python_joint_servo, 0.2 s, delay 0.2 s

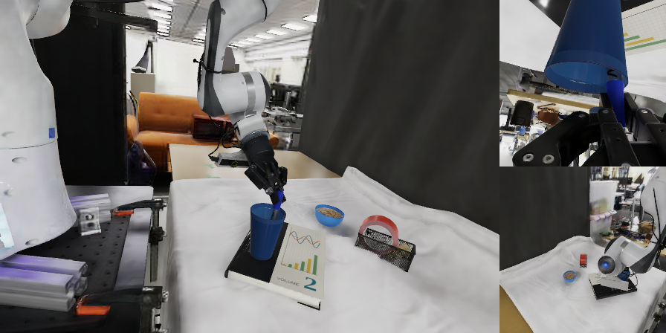R joints -6 40 37 -124 -76 101 150, 478 83 172, 20 -75 -63, 93 34 -11, 18. Camera 207 -447 429, 32 90 -30, 95 -29 14
arm.servo_j([-0.105, 0.698, 0.650, -2.160, -1.334, 1.762, 2.621])
arm.gripper.move(0.018)

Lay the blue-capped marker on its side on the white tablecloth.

arm.servo_j([-0.156, 0.535, 0.718, -2.220, -1.231, 1.753, 2.530])
arm.gripper.move(0.000)
